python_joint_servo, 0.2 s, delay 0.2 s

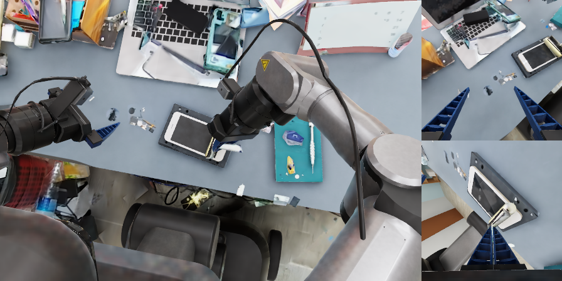R joints -55 -40 73 -67 68 -69 86, 244 -68 58, -47 49 -73, 27 -71 -65, 2. L joints 0 71 -39 -127 -149 -34 -111, 287 213 98, 46 -36 -81, -61 -79 0, 100. Camera 183 -169 863, 9 15 -98, 17 -98 -13
right.servo_j([-0.953, -0.705, 1.282, -1.163, 1.187, -1.197, 1.506])
right.gripper.move(0.002)
left.servo_j([-0.005, 1.245, -0.681, -2.214, -2.606, -0.593, -1.942])
left.gripper.move(0.100)

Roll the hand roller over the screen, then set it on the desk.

right.servo_j([-0.944, -0.725, 1.289, -1.183, 1.196, -1.183, 1.506])
right.gripper.move(0.000)
left.gripper.move(0.101)
